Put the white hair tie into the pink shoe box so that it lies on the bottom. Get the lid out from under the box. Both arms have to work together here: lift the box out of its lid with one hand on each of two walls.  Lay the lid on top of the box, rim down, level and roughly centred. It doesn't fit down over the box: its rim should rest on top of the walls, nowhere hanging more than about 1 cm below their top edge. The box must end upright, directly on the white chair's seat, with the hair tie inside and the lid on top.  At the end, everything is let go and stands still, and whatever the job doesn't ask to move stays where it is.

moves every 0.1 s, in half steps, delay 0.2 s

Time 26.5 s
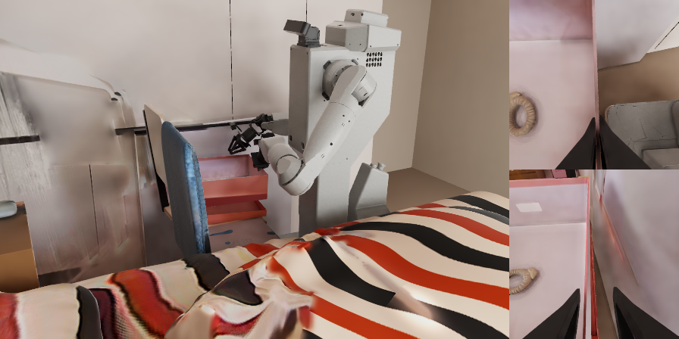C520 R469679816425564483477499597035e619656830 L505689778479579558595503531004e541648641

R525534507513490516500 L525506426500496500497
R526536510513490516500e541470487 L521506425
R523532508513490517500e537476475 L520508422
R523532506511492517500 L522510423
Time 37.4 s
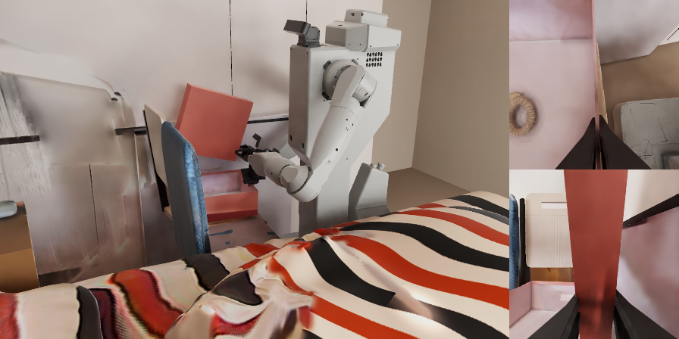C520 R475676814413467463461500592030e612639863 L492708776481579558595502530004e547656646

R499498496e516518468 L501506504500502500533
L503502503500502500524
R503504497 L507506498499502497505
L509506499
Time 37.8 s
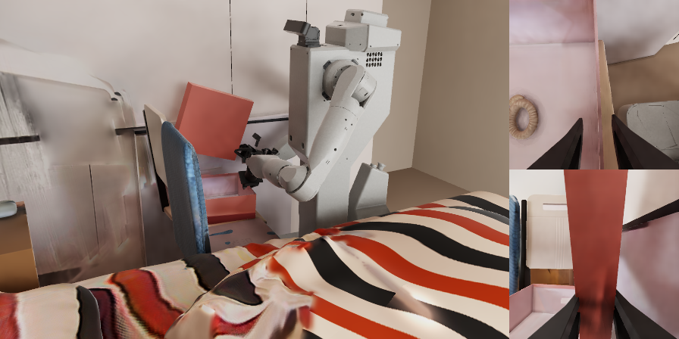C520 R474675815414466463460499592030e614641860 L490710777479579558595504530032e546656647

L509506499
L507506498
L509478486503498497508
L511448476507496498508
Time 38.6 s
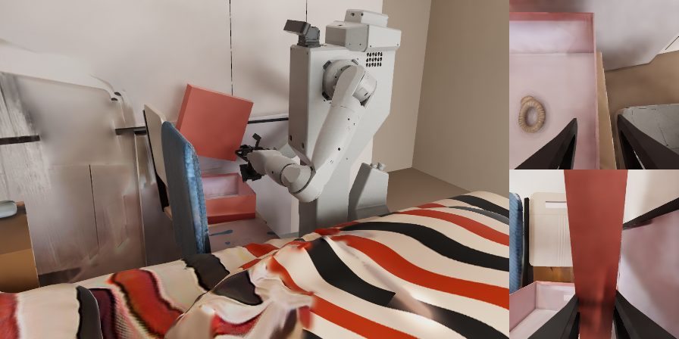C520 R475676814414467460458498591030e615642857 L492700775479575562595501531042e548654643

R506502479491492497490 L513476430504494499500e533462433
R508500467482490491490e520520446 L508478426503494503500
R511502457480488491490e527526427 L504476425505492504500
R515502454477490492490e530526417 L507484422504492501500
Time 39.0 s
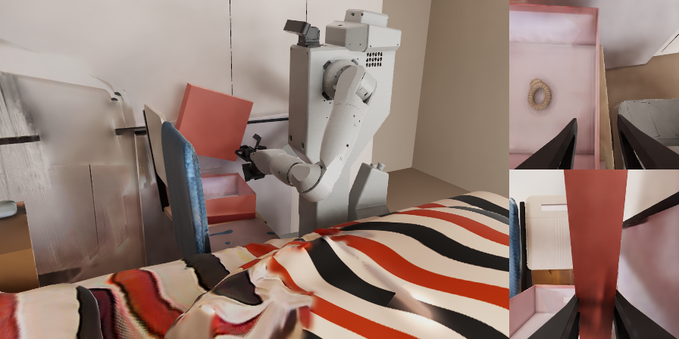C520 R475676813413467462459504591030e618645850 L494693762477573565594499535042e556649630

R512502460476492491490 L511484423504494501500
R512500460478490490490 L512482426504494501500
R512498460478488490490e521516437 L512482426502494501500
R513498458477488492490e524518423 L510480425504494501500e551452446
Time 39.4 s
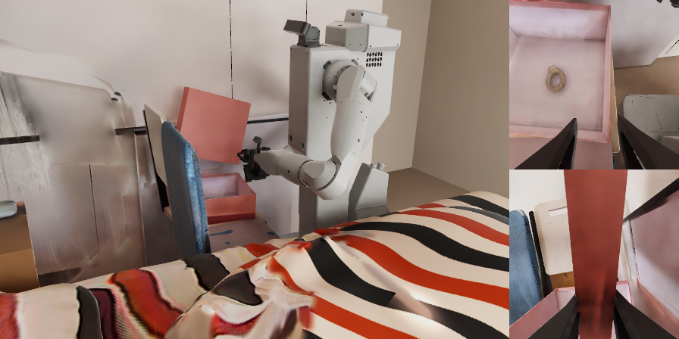C520 R478677804413468462454522586030e622648841 L495689748472570566592501539042e565642619

R514500461476492491490e523518425 L510480427504494501500
R514500456476490491490 L507480422503492503500
R514496456477488494490 L509480422504492501500
R512496462477488494490 L512480426504494501500
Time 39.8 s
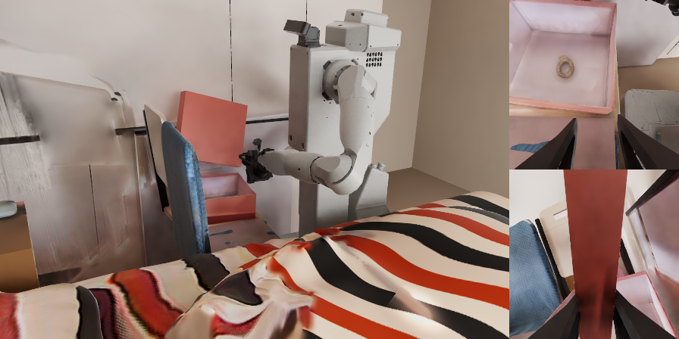C520 R479678798413469461451536580030e624649834 L497685737469568566591500542042e574634611

R512496460477488494490e511508457 L510482425502494501500
R513496458477488494490e512510455 L511480423504494501500
R512496462477490494490 L508478426504494501500
R514498462477488494490 L508480424501492503500e568456478
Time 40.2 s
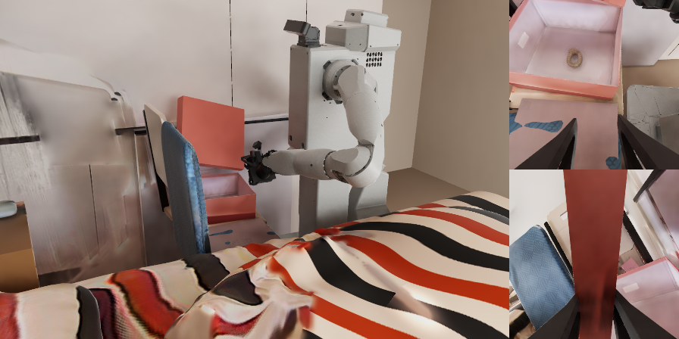C520 R482679789414469459448552568030e625650833 L499681722465565567589500546042e586624603

R515496465477488494490 L510480425503492503500e569454480
R514496469477490494490 L517484430504494499500
R517502464472492488490 L518500456
R521504459470492483490 L505500481
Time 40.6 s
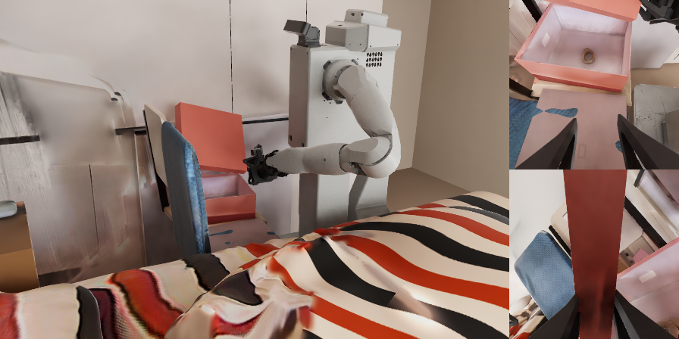C520 R485680782414470458450566556030e626650830 L500675708460562568587501550042e597615598

R523506461470494478490
R524506464470494478490 L501498504
R524506470469494480490
R524506470469494480490
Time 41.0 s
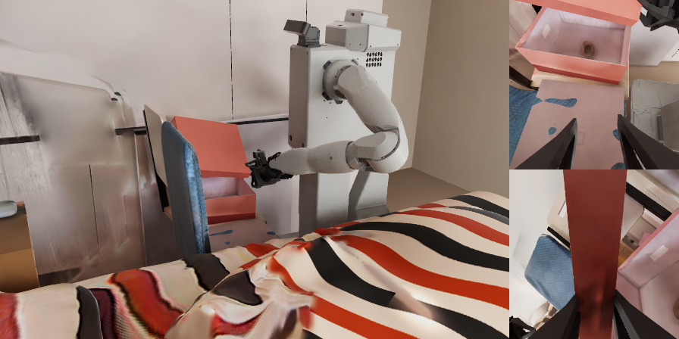C520 R488683774412476459459582541030e628649828 L502676703461563567586500551042e602612597

R522506474469496480490e511490498
R519504477469496480490e508490503
R518506479470494483490
R511502487475496487490
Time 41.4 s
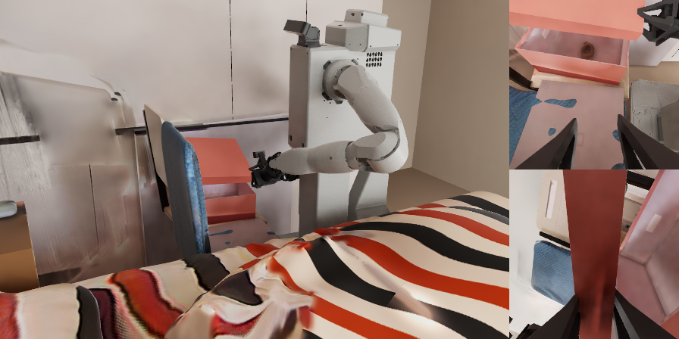C520 R493688767409486461476595522030e631646827 L502675703461563567586500551042e601612597

R508498490481500493490
R505498493484502496490e501500498
R500498500484504498490e497504501
R497500501486502497490
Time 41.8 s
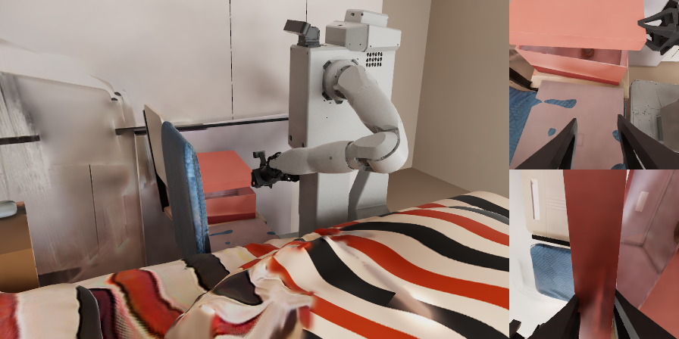C520 R496692765409493460488599509030e632645829 L502675703461563567586500551042e601612597

R497498503487502500490
R498496499487502500490
R497496501487504500490
R495492502489504502490e496504499
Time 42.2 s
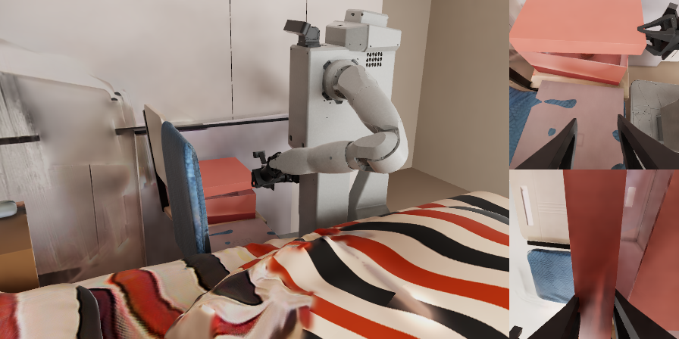C520 R497695764408497460495600504030e631645830 L502675703461563567586500551042e601612597

R495486502492504505490e496504501
R496484501494502506490
R490480505495502509490
R490480505495504509490
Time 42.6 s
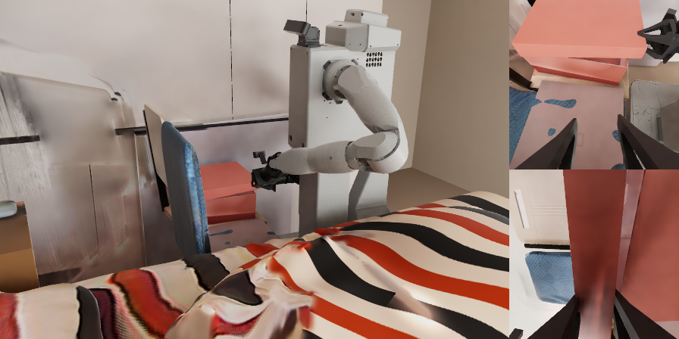C520 R498697763408499461499600500030e631644832 L502675703461563567586500551042e601612597

R490480505495504509490
R491486501495502507490
R496492499
R497496501
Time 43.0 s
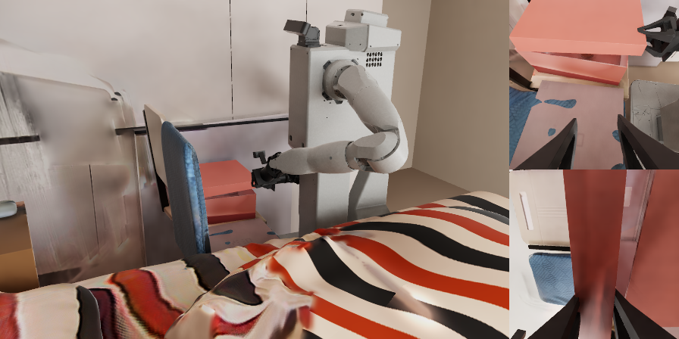C520 R497695764408497462497600499030e631645831 L502675703461563567586500551042e601612597

hold
hold
hold
hold
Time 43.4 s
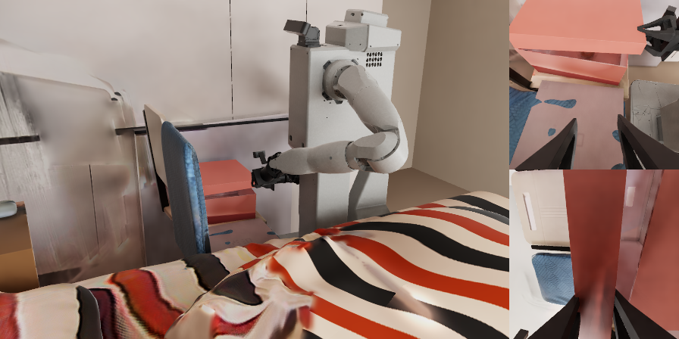C520 R497695764408495462495600499030e631645831 L502675703461563567586500551042e601612597

hold
R502508494
R503516491
R503520491
R503520491501498498490e484510513
R503514492e482508521
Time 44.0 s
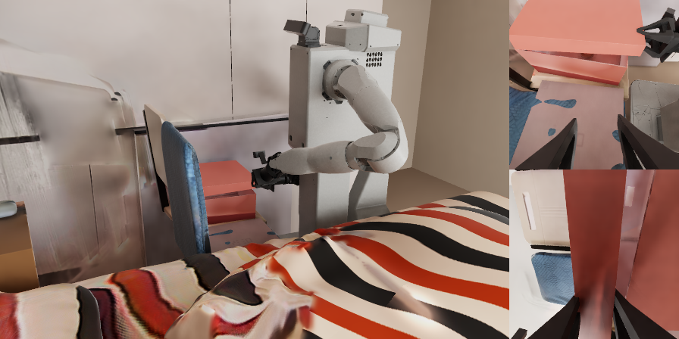C520 R497696764408495462495600499030e630646830 L502675703461563567586500551042e601612597

R499512496
R497508503500500500521
R497504501500502500521
R499502502500500500517
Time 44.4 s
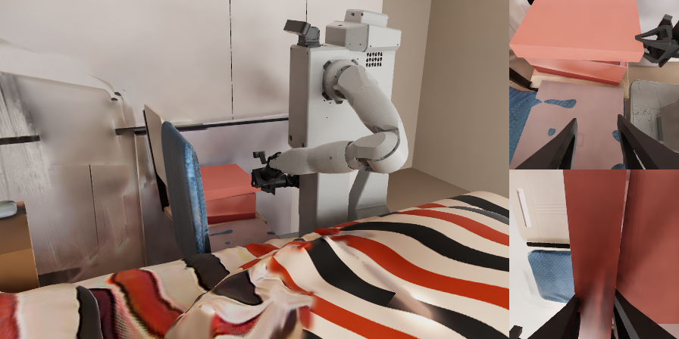C520 R498699762408495461496600498030e628647832 L502675703461563567586500551042e601612597

R499506502
R502506501
R500506500
R500504500
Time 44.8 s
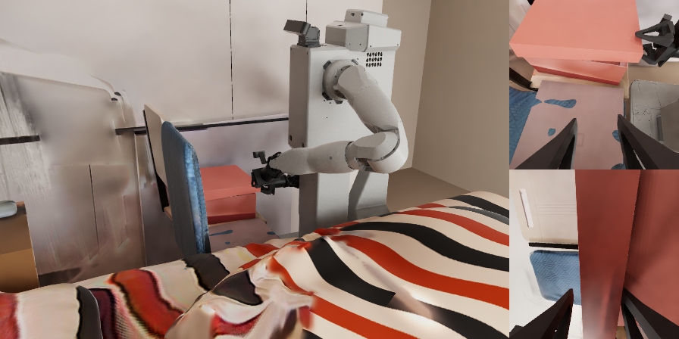C520 R497699762408494461494600498049e628647832 L502675703461563567586500551042e601612597

R512502513
R523502523
R528502529
R531506526e503476539
R525504520e496482539
R515502512
R512500509
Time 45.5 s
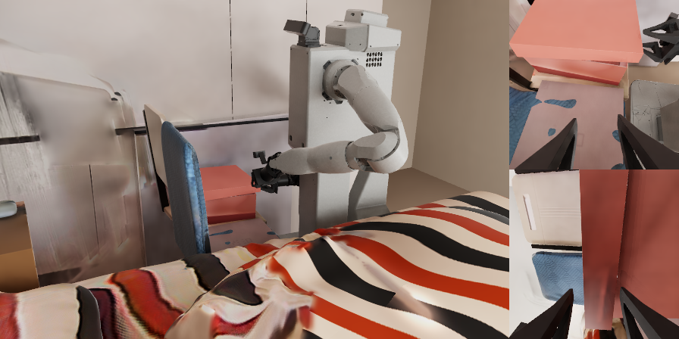C520 R501699767408494461495600498049e630644836 L502675703461563567586500551042e601612597

R514500509
R515500512e491488531
R515502512e488488538
R515502512
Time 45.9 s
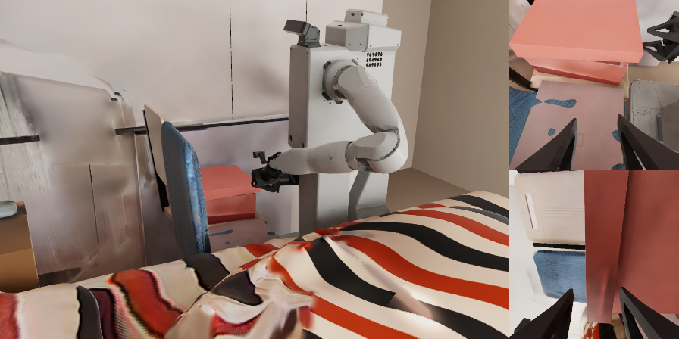C520 R503699769408494461494600498049e629642839 L502675703461563567586500551042e601612597

R510502512
R509502505
R506502502e493498514
Re491500514
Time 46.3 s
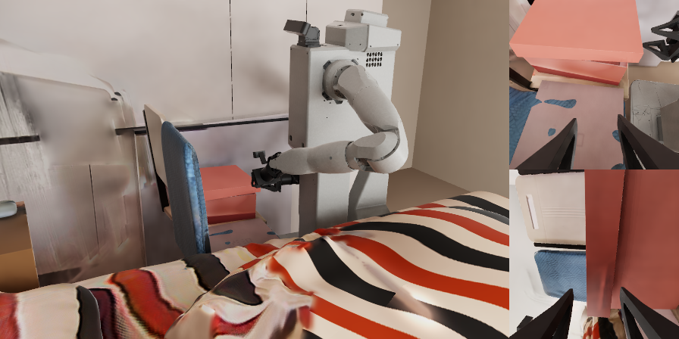C520 R505699771408494460495600498049e628640844 L502675703461563567586500551042e601612597

hold
hold
hold
hold
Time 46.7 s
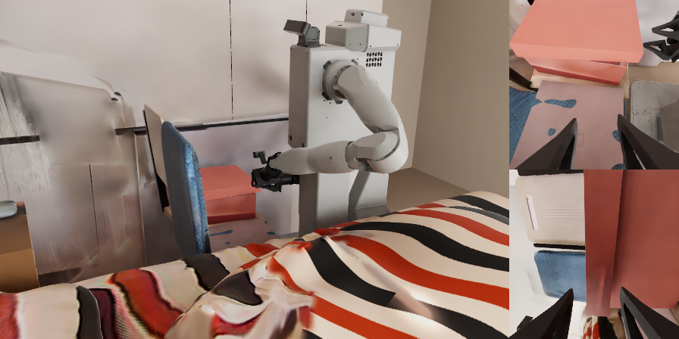C520 R505699771408495461495600498049e627640846 L502675703461563567586500551042e601612597

hold
hold
hold
hold
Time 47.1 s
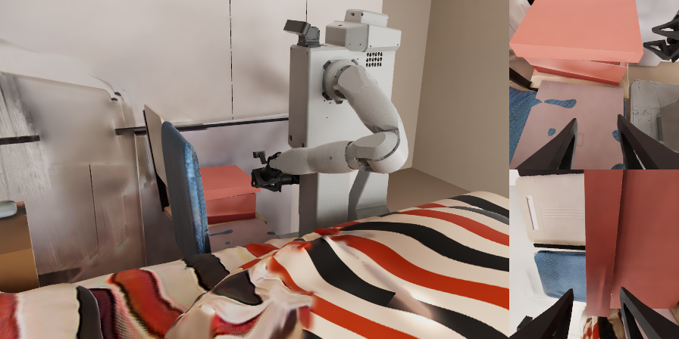C520 R505699771408495461495600498049e627640846 L502675703461563567586500551042e601612597

hold
hold
hold
hold
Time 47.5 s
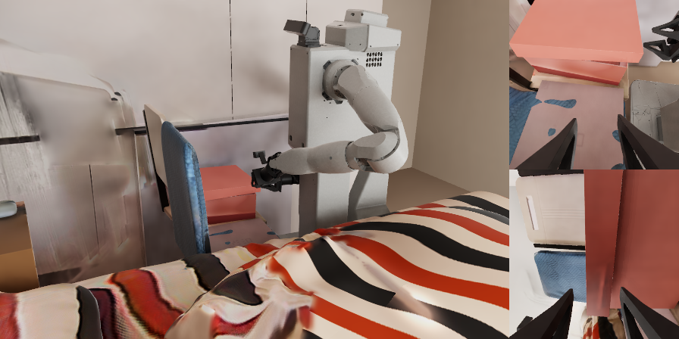C520 R505699771408495461495600498049e627640846 L502675703461563567586500551042e601612597

hold
hold
hold
hold
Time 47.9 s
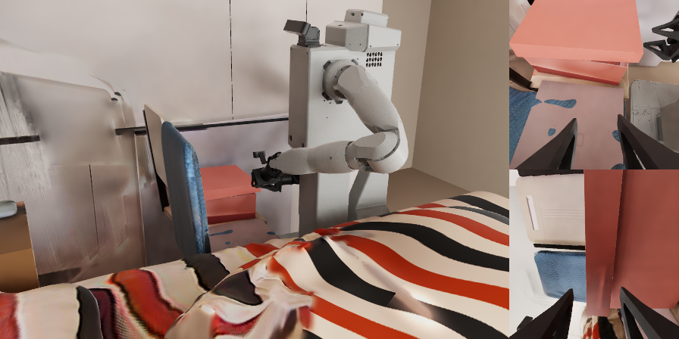C520 R505699771408495461495600498049e627640846 L502675703461563567586500551042e601612597

done
